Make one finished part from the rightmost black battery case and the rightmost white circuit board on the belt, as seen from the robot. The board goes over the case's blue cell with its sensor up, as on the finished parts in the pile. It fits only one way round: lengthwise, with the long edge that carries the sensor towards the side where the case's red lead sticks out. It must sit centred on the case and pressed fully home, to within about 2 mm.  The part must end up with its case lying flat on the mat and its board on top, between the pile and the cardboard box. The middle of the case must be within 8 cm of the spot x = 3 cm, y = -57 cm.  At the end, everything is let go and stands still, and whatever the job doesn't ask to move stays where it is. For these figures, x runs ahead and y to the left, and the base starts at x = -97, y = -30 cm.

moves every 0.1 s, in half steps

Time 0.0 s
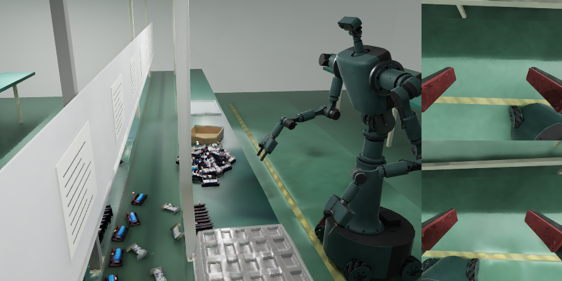C521 R580739805449586490489505599086e687667830 L633748614452588494486499599086e738665624 E500540

L496498487498498500500e496500499 B500500498
R504502501 L484484445492492501500e485504494
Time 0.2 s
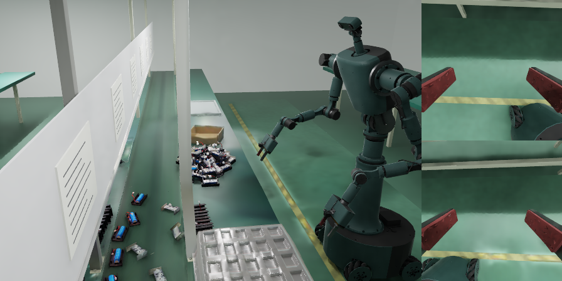C521 R580739805449586490489505599086e687667830 L633748612453588492484500599086e737665624 E500540

R504502501 L475468393484484500500e471506488
R504502501 L466448347476478499500e456510484
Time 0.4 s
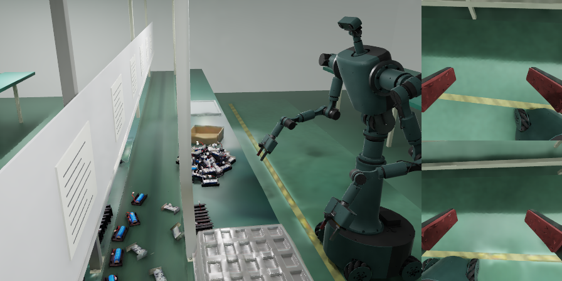C521 R580739805449586490489505599086e687667830 L631746603454588486480505598086e736665623 E500540

R504502499 L466426313472470498500e443510478
R504502499 L478402291472460498500e433508474
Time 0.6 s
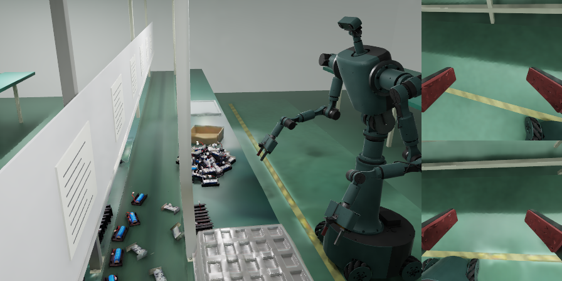C521 R580739805449586490489505599086e687667830 L628737578459586469466518592086e728666620 E500540

L496380279474452500500e423506473
L522364279476444501500e417502472
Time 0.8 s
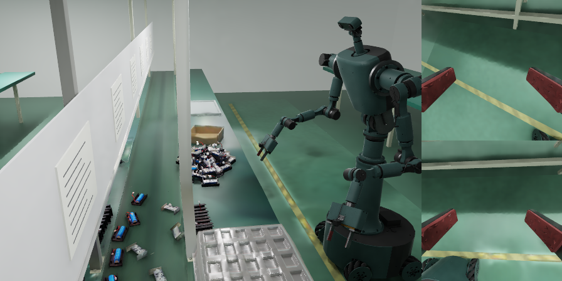C521 R580739805449586490489505599086e688667830 L630724553468582453449527582086e720667617 E500540

L552354293480438501500e411498471
L579352319487434504500e409492473
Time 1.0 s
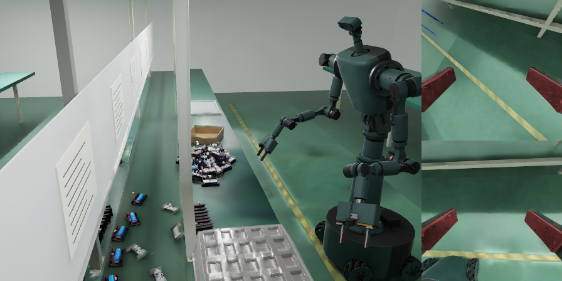C521 R580739805449586490489505599086e688667830 L637709532481579442432532566086e711667614 E500540

L602360355495430509500e407486472
L618378396502428512500e407480474
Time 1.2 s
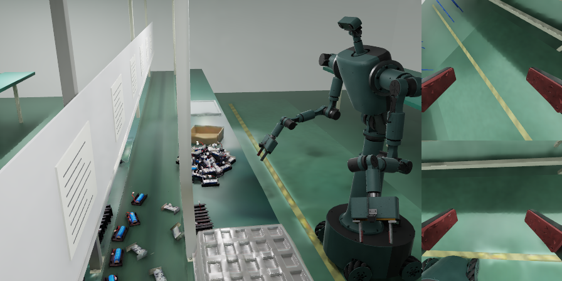C521 R580739805449586490489505599086e688667830 L649695518495578438416530545086e701665611 E500540

L625402435512430516500e408474477
L619426475518432519500e412470477
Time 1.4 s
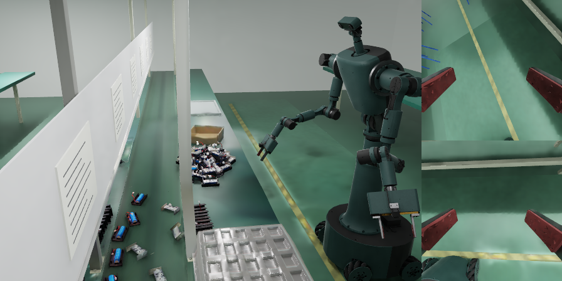C521 R580739805449586490489505599086e688667830 L663686512506582442405523523086e692662609 E500540

L606448507523436522500e418466480
L586468531527444524500e426466481
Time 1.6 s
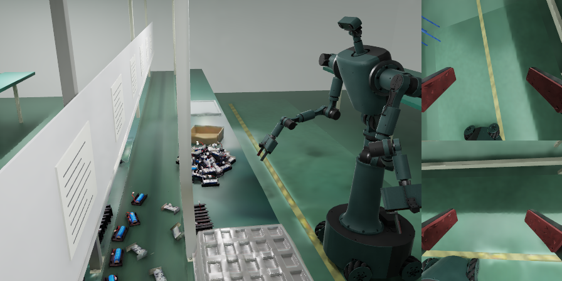C521 R580739805449586490489505599086e688667830 L675681514512587453401515502086e684659607 E500540

L566484546527452524500e435466487
L545492553525460522500e443468490
